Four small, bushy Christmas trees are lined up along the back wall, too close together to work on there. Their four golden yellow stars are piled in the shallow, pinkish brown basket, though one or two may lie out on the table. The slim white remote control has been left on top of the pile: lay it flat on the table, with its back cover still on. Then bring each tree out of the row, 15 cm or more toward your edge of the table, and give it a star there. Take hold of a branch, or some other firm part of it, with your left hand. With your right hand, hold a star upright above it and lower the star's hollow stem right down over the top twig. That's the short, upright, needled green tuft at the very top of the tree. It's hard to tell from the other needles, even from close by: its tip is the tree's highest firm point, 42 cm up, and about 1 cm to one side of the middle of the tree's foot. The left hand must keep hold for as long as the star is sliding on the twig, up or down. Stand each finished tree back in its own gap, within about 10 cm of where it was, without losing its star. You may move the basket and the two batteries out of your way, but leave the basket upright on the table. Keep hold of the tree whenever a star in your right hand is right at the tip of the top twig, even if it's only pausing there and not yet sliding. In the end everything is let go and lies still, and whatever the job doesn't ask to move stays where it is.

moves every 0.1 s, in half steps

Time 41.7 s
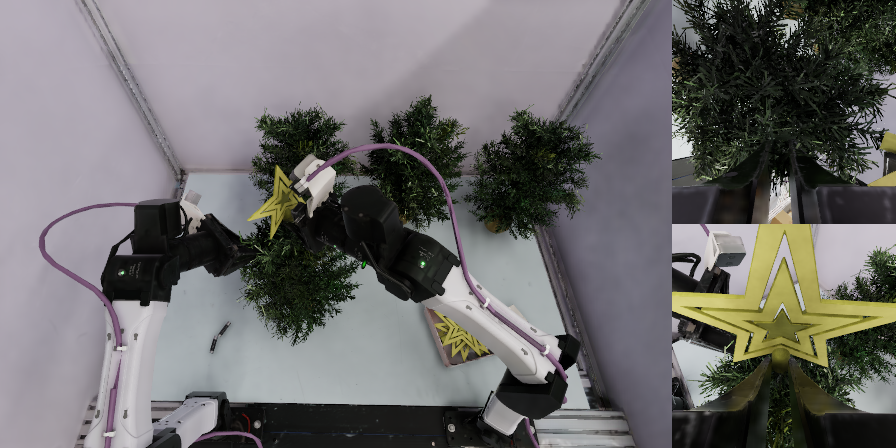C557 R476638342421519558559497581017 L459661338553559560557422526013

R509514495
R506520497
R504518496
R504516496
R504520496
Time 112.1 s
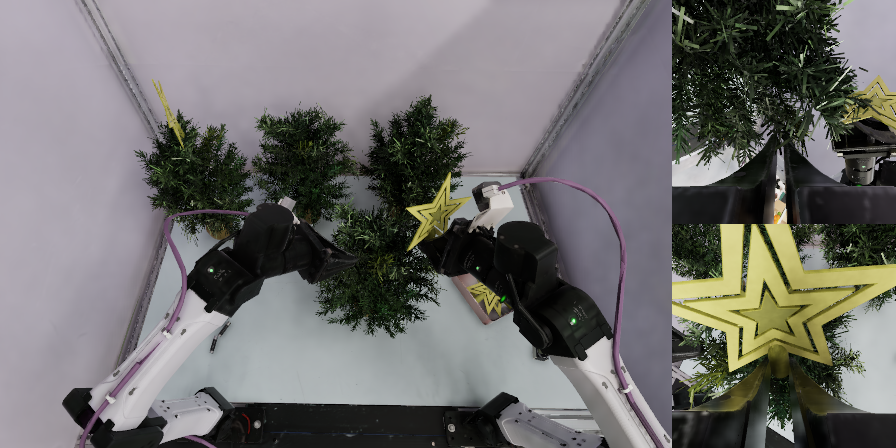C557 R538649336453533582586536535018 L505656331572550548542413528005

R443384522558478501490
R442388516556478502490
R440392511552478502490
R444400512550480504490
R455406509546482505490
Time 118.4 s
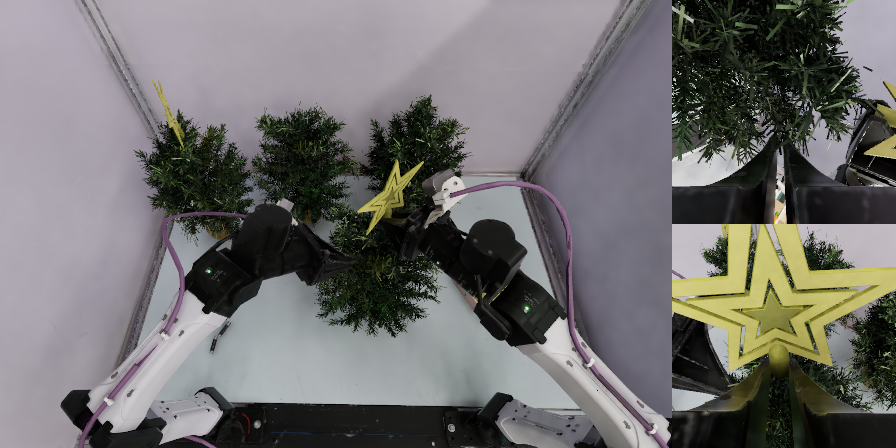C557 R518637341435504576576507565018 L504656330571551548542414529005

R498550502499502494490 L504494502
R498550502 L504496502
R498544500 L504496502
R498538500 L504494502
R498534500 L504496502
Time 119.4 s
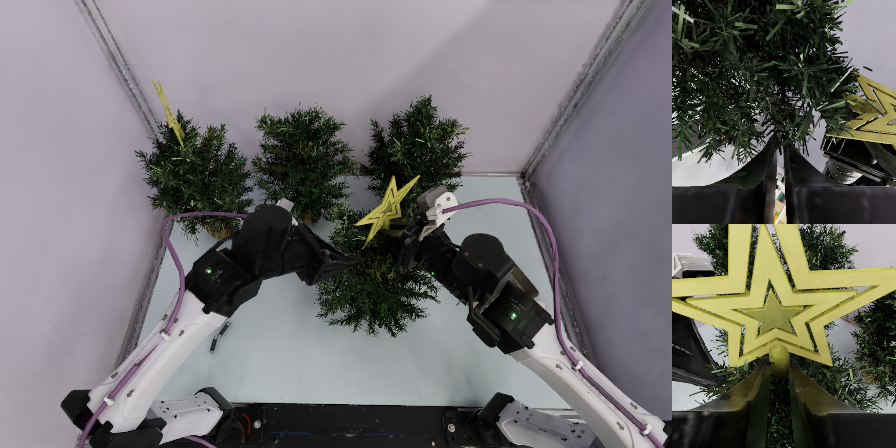C557 R518646341435504576576507564018 L504656330571551548542414529005

R496526500 L502494500
R498522498 L504494500
R498522498 L504496502
R498524498496502496490 L504496502
R498524498496502496490 L504496502
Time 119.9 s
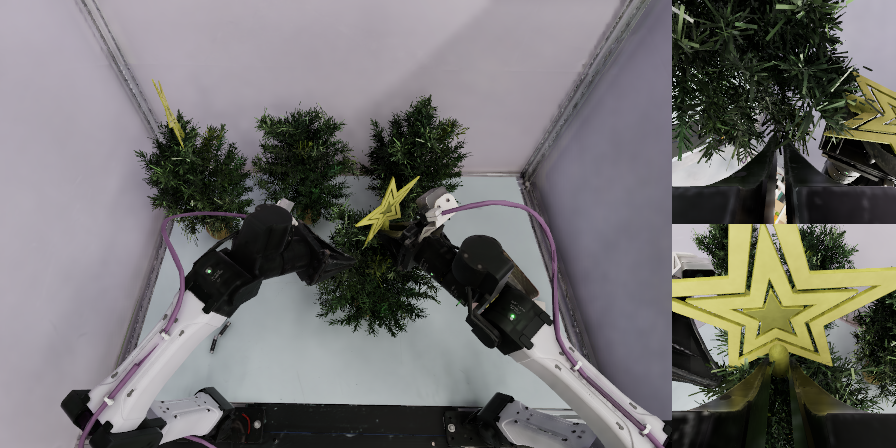C557 R518646341435504576576507564018 L504656330571551548542414529005

R498522500496502496490 L504494502
R500516500 L504496502
R500514500 L504494502
R500514500 L502494500
R500514500 L504494502
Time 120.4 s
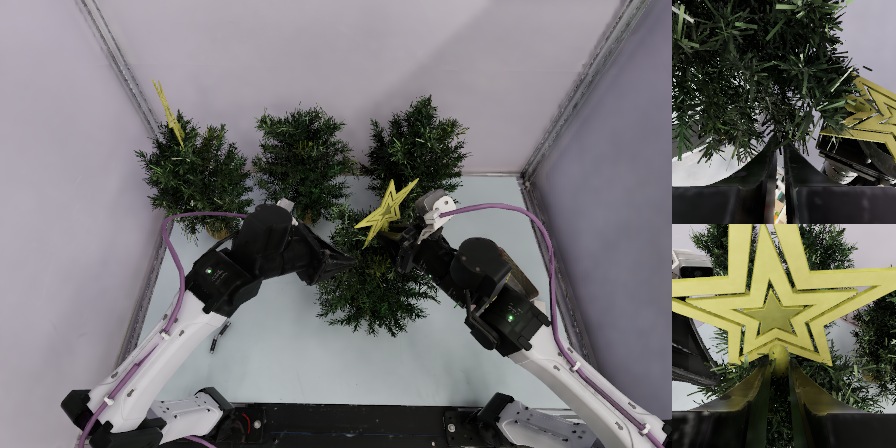C557 R518647341436504577577506564018 L504656330571551548542414529005

R500512500 L504494502
R500512500 L504496502
R500512500 L502494502
R500512500 L502494502
R500512500 L504494502
R500512500 L504496502
R500512500 L504494502
R500512500 L502494502
R500510500 L502494502
R500510500 L502494502
R500510500 L504496502
R500510500 L504496502
R500508500 L504494502
R500508500 L502494502
R500508502 L502494502
R500508500 L502494502
R500508500 L504496502
R498508500 L504496502
R498506500 L504496502
R498506502 L502496502
R500506502 L502494502
R500506502 L504496502
R498504502 L504496502
R500504502 L502496502
R500504502 L502496502
R500504500 L502496502
R500504500 L504496502
R500504502 L504496502
L504496502
R500502502500500498518 L502496502
R500502502500500498518 L502496502
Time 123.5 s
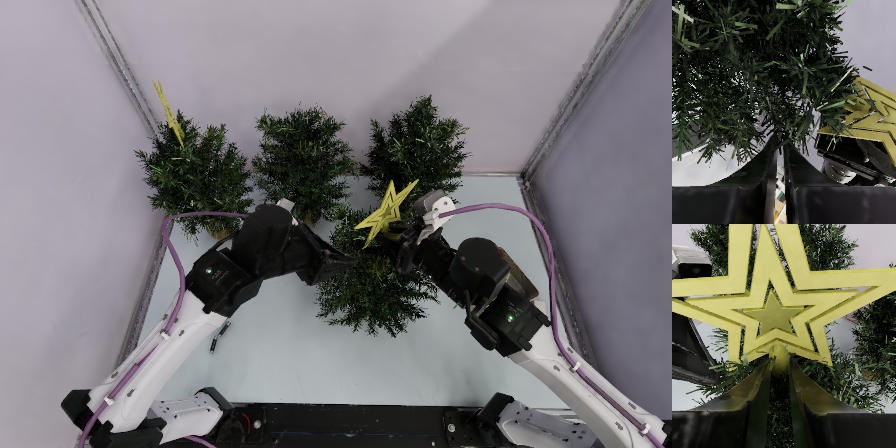C557 R518648340435505576576506565025 L504656330571551548542414529005

R500502502500500500517 L504496502
R503500506 L502498502
R505500507 L504498502
R505502507
R506502505
R510502501
R513500495
R529502477
R545500457
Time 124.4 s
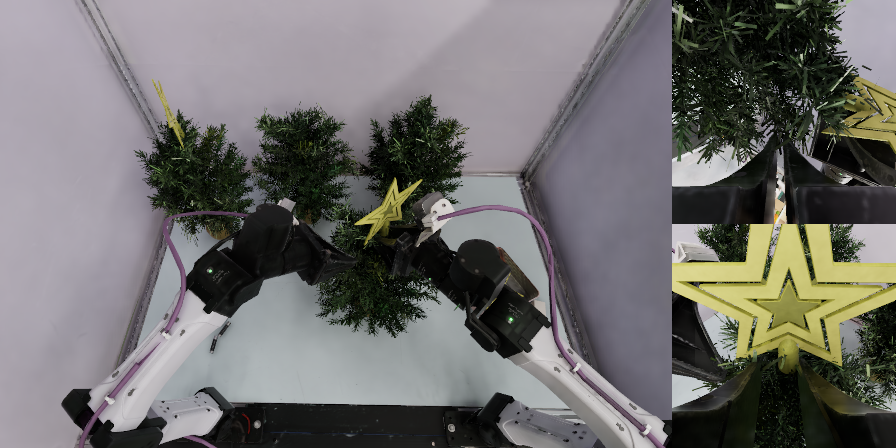C557 R518648339434504575575506565034 L505656330572551547542414528005

R563498439494504501500 L500498502504500500534
R577498428486504502500 L495498507500496500534
R559500444486502502500 L490500513500492500527
R550502451473500509500 L485482506502494496500
R541488454466498518500 L482478498502496496500
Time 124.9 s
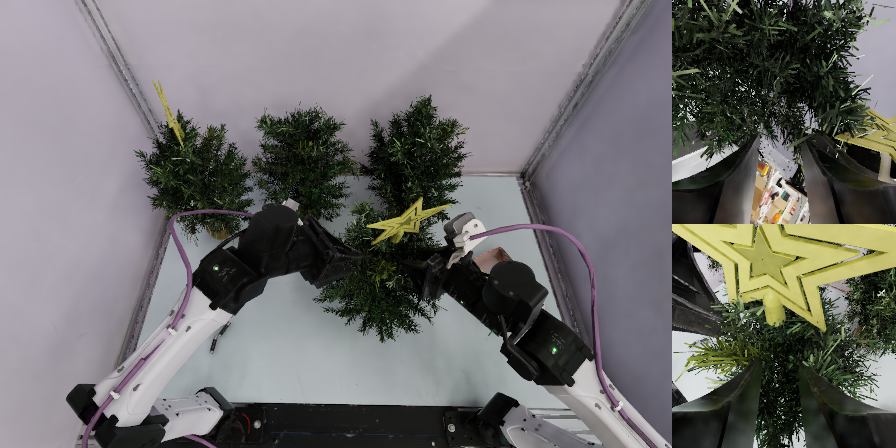C557 R531655330440519577580510560034 L505659331571553547544415529038

R542454448462498532500 L470464478
R537420440465496542500 L456450461
R525404436466494548500 L437434457510502499500
R517412440466492548500 L427416455520506500500
R506428450463492546500 L434404480538510502500
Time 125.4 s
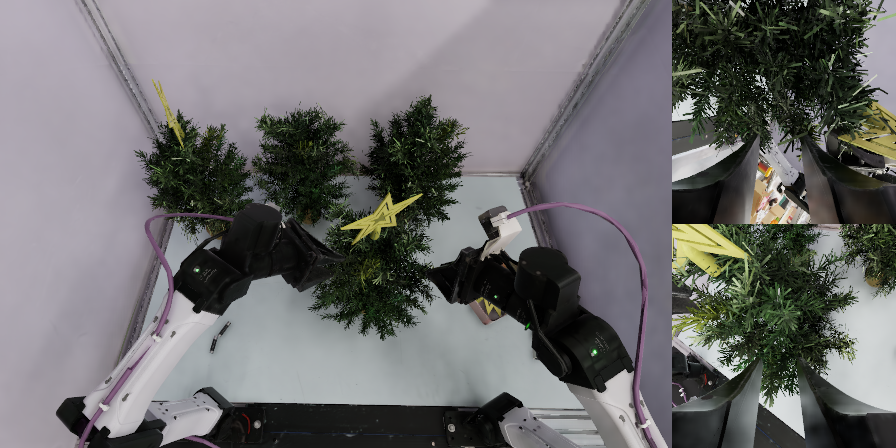C557 R543655324444537574582536544034 L495659330564560548549420535038

R499434460463490544500 L443396502554514504500
R491442477463490544500 L459400527566518507500
R489446487465490542500 L472408547571522510500
R487446490469488543500 L484414569573522512500
R487440492473488541500 L494420584573522514500
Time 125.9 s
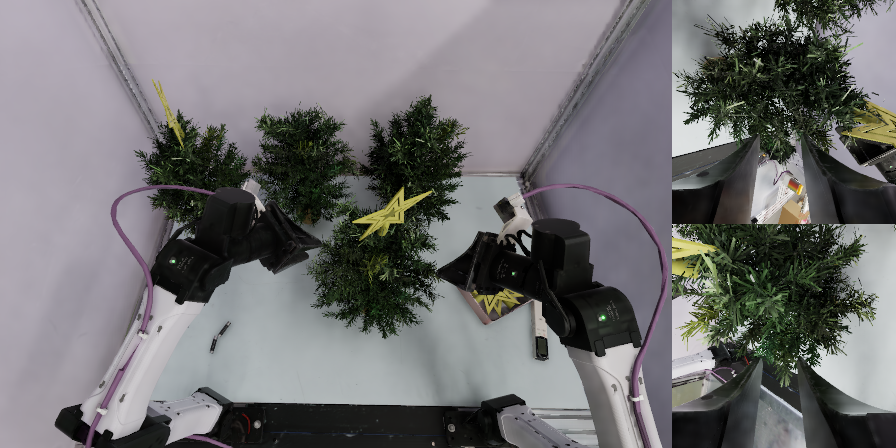C557 R548658325442554561577561519034 L485656339557559557562423516038

R481436492488486537500 L504414567566522507500
R483434494490488535500 L506404569570520506500
R484434496492488535500 L504394575574520504500
R486432502496490532500 L504390567570518500500
R485440510492490531500 L503390579572518504500
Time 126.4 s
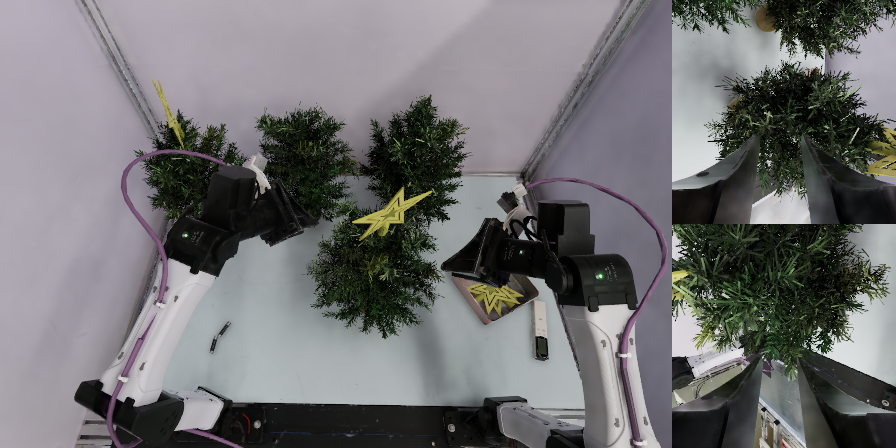C557 R550660327436560548569573500034 L483657352554555563573431498038

R483444512490490531500 L503388581574518506500
R481440512497490530500 L504384569570518504500
R480444520495492530500 L502384575574518506500
R475446521495492530500 L499380576576518509500
R476442519501492526500 L502378567572518504500
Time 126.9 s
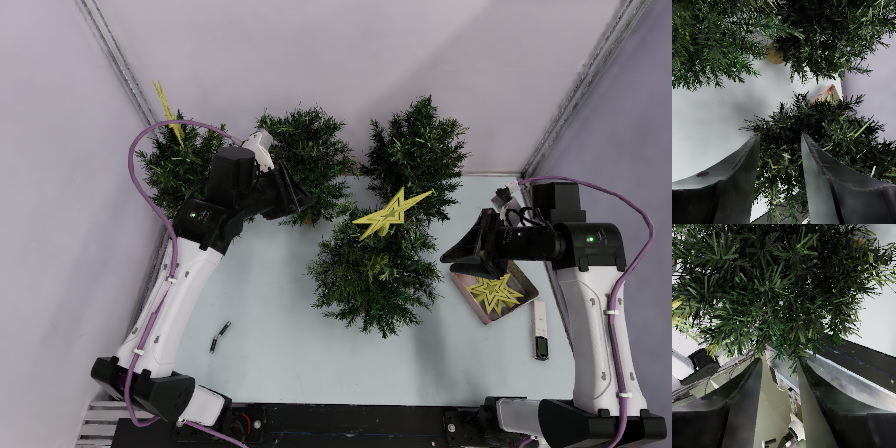C557 R550661331431563535561577483034 L481656367552549570580443481038

R478444518505492525500 L498378572574518506500
R476442513511492523500 L498376574576520509500
R477438509518492520500 L501374561572520506500
R479438508522494519500 L500372566574522508500
R481438506524494517500 L498374568575524511500
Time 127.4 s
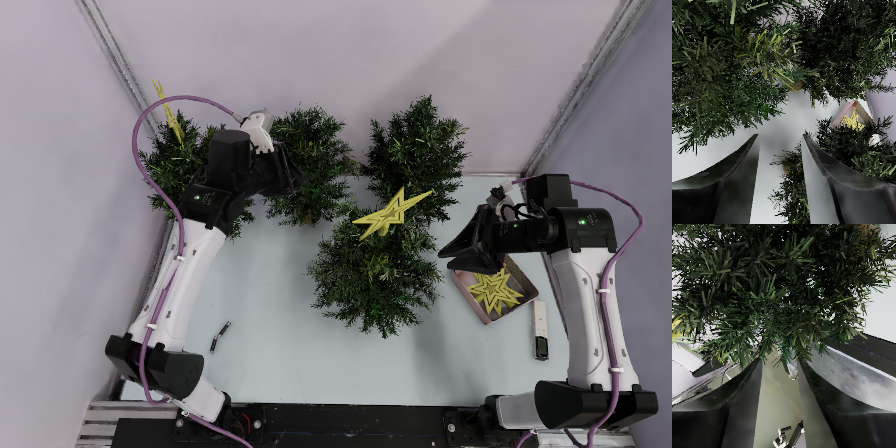C557 R549662333428563529558578476034 L477654381550541576585458467038

R481436506526494517500 L501372559572522508500
R481438506526494515500 L497374562573522510500
R481438508528494515500 L499376558573522510500
R483444508527494513500 L502370555573524510500
R487460507521494510500 L501372548570522508500
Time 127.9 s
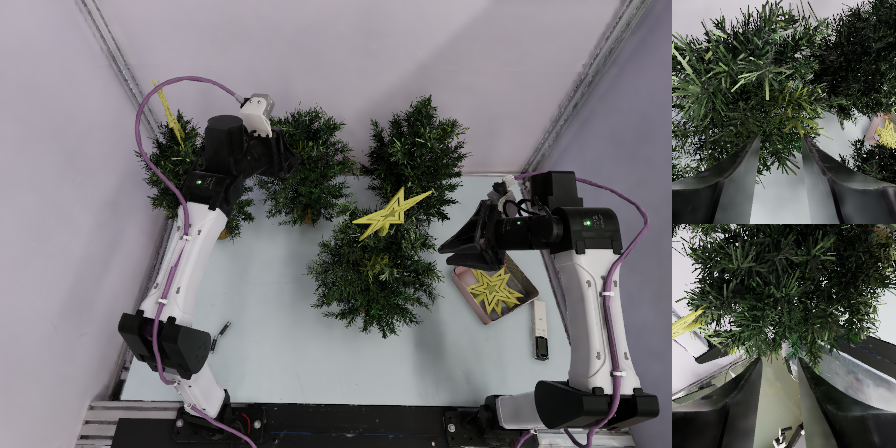C557 R548657333425558532555581480034 L473653394550533580586475456038

R491472505517496508500 L506374539566520506500
R496482504514498504500 L509374527562520503500
R498490502508500501500 L510374521558518503500
L510374515556518500500
L511376511554516500500
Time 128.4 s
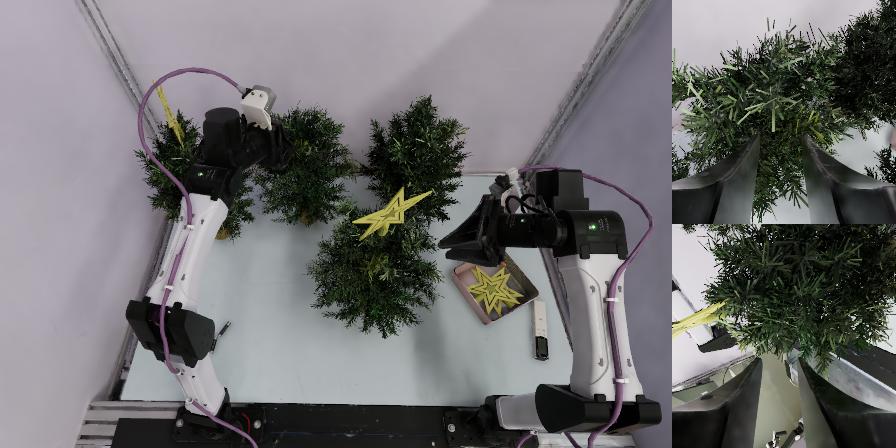C557 R547654334423553535552584487034 L471652402552527581586486450038

R502506502 L511380509552516500500
R502506500 L511382509550516500500
R500506500 L511382509549516497500
R500506500 L512384503547514497500
R502506500 L512384497545514495500
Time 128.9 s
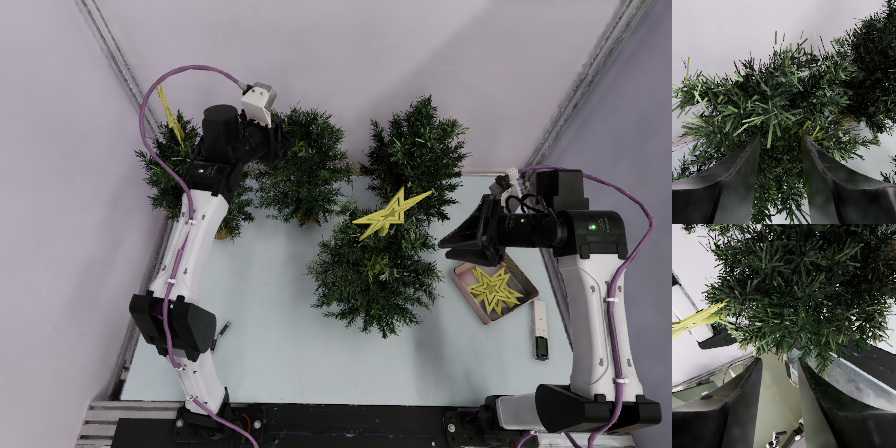C557 R547653334423553535552584487034 L470652405552524582585492448038

R502506500 L515382492543514495500
R500506500 L515382490541514493500
R500506500 L515384488541512493500
R502506500 L515386488539512492500
R502506500 L514394487537510494500
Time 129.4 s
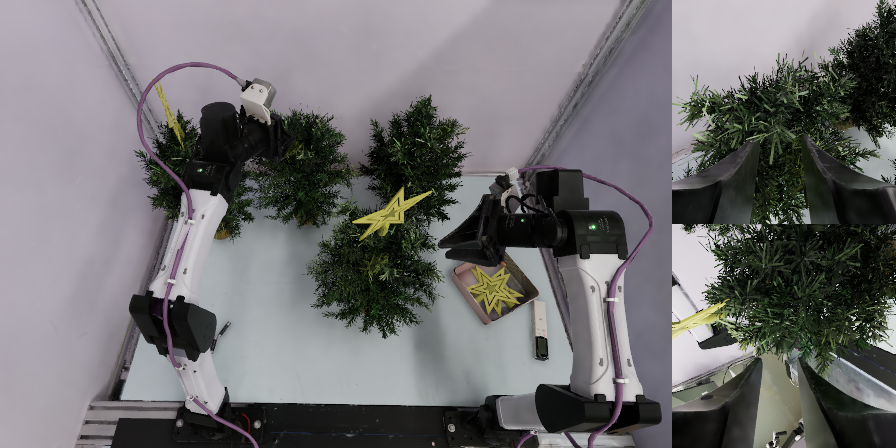C557 R547653334423553535552584487034 L471647406555518582583495445038

R500506500 L512410487531508495500
R500506500 L507436491523506497500
R500506500 L503460490514502498500
R500504500 L501474492508500499500
L499482492
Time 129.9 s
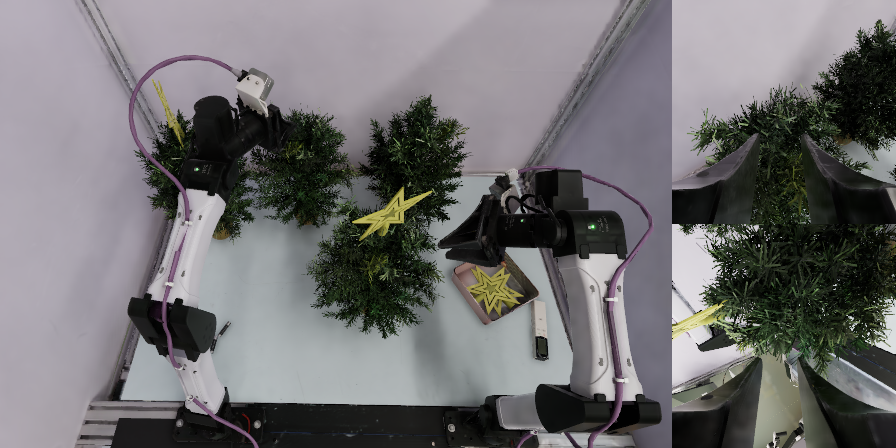C557 R547654334424554535553584486034 L472639405558508581581500442038

L499488492
L498496496
hold
L500508502
L500508502
L498510504
L498508504
L498508504
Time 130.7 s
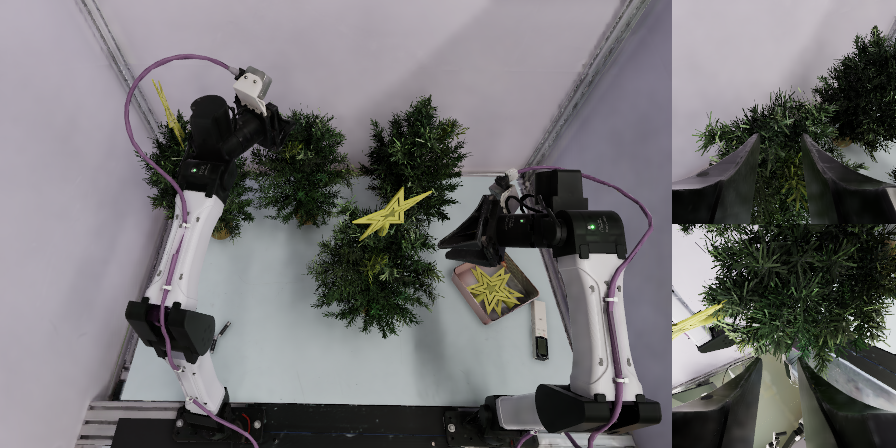C557 R547654334424554535553584486034 L472637404558507581582500442038

L500508502
L500508502
L500508502
R496504502500502500500 L500508502
R490506501500506500500 L500508502
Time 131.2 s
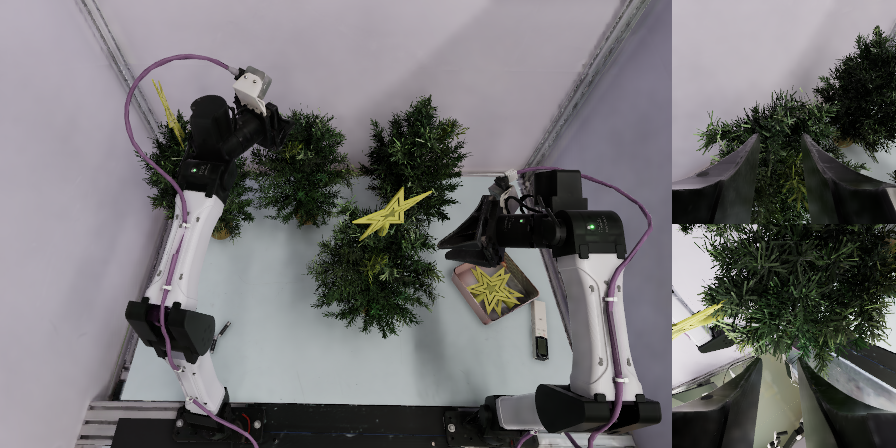C557 R547655334424555534553583484034 L471637404557507582582500443038

R475514505502516500500 L500508500
R465514508506524499500 L500506500
R460510516512526499500 L502506502
R465508528512526499500 L502504500
R473506543512526501500 L502504502
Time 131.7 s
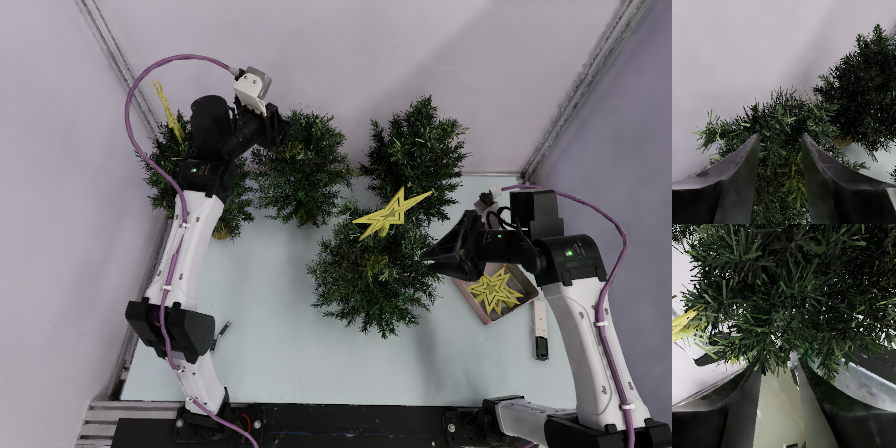C557 R539661331427557539552582478035 L471637404557508582582500443038

R485500545512520501500 L500504502
R489496539512516501500
R492490533514510502500
R489494529512508501500
R487496525512506501500
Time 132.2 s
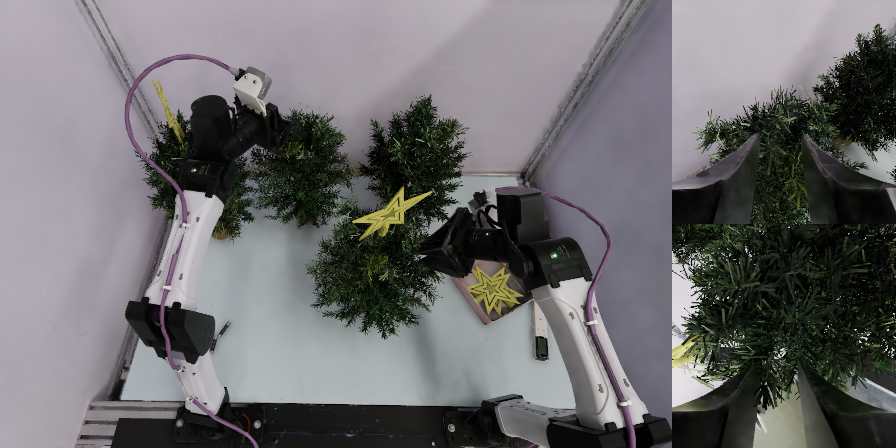C557 R536663335430557543551582474035 L471637404557508582582500443038

R492494521510504501500
R492496521510504501500
R491494523510504501500
R492496521510502499500
R494496519510502499500
